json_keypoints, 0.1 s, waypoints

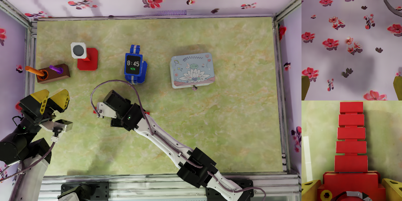R 335 176 19, 4 47 -88, 99 -11 -2, 66. L 387 297 303, 73 -66 17, 15 -9 -98, 92. Camera 307 20 862, 9 0 -100, -2 -100 0
{"right": {"points": [330.5, 119.4, 124.5, 292.2, 180.5, 19.5, 377.6, 171.1, 18.0]}, "left": {"points": [299.6, 376.4, 282.3, 395.5, 291.7, 247.8, 378.2, 301.6, 358.4]}}

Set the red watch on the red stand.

{"right": {"points": [324.9, 112.0, 154.8, 295.6, 174.8, 50.4, 367.6, 166.8, 50.5]}, "left": {"points": [299.1, 375.7, 281.9, 395.8, 292.1, 246.9, 378.6, 301.6, 357.8]}}
